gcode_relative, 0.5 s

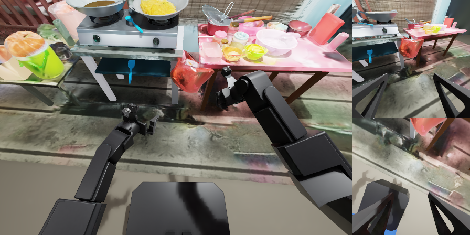R 567 -187 39, 30 12 -95, 40 -92 2, 73. L 533 149 -7, 86 -42 -29, -43 -90 2, 100. Base. Camera 218 27 491, 51 -1 -86, 0 -100 1

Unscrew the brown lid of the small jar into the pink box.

T1 G91 G1 X-32.6 Y3.4 Z-18.6 A-6.4 B17.5 C6.6 S74.3
T2 G91 G1 X-62.6 Y-94.2 Z33.9 A-7.8 B-15.2 C-20.7 S99.3
